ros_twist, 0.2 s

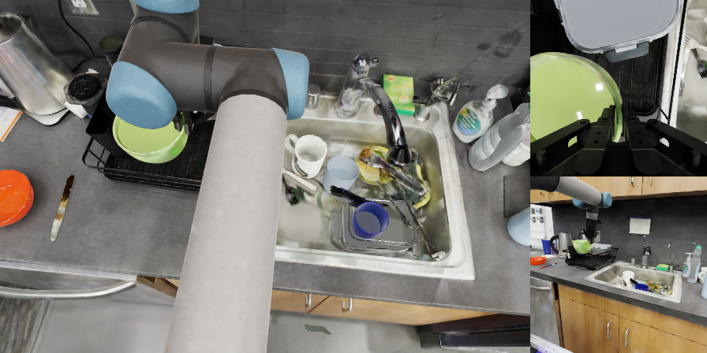R 672 102 206, 1 13 -99, -11 -98 -14, 8. Camera 285 -57 753, 45 0 -89, 0 -100 0

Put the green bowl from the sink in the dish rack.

twist: {linear: {x: -0.006, y: -0.014, z: -0.117}, angular: {x: 0.00, y: 0.00, z: 0.00}}
gripper: {position: 0.000}
